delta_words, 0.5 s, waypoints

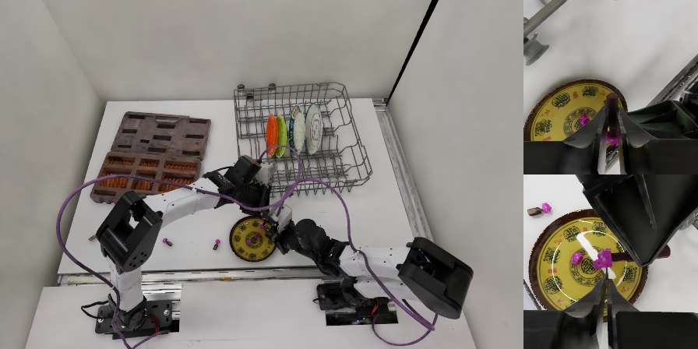R 38 923 362, -74 42 53, 58 0 82, 2. L 31 895 410, 61 78 14, 74 -50 -44, 11. Camera 984, 2 85 53, 100 -2 0

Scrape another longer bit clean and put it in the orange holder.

R right 6 down 15 near 3 tipaway 0 close 2 L left 9 up 3 tipnear 1 tipleft 4 close 11
